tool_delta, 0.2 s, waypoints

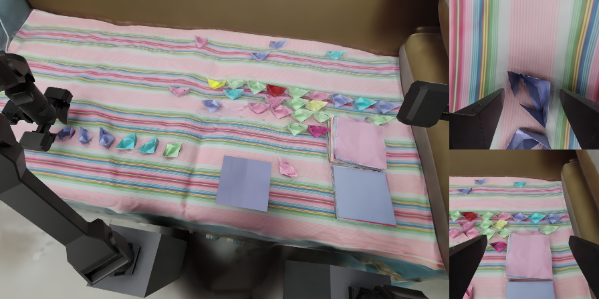R 368 312 239, 11 64 76, 99 2 -16, 86. L -488 575 331, -20 98 1, 6 0 100, 58. Camera 600, 0 91 42, 100 0 0

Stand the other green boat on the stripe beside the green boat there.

R500500500 L500500500500500500498
